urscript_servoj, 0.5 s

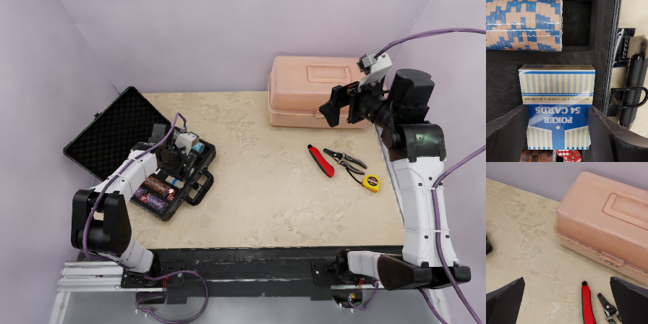R joints 0 77 98 -44 -23 -9, 374 -240 394, 85 39 -37, 42 -91 -1, 90. L joints -9 94 64 -37 8 20, 338 239 67, 34 -21 -92, -51 -86 0, 60. Camera -83 7 925, 47 0 -88, -1 -100 -1
servoj([0.0026, 1.3506, 1.7189, -0.7595, -0.3933, -0.1596]) # right
rq_move(0) # right
servoj([-0.1503, 1.6423, 1.1130, -0.6463, 0.1421, 0.3563]) # left
rq_move(86) # left

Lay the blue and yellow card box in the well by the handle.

servoj([-0.1768, 1.5724, 1.2393, -0.8438, 0.1277, 0.3336]) # left
rq_move(50) # left
